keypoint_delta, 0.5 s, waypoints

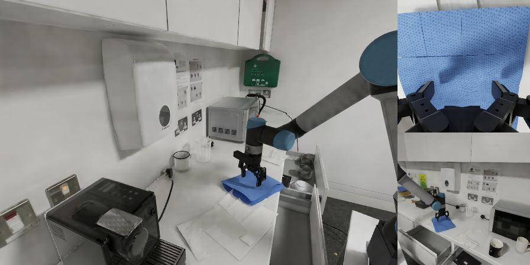R 237 540 774, 0 100 0, -55 0 83, 85. Camera 576, -1 35 94, 100 2 0

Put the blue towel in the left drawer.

R501519501500501500499501500
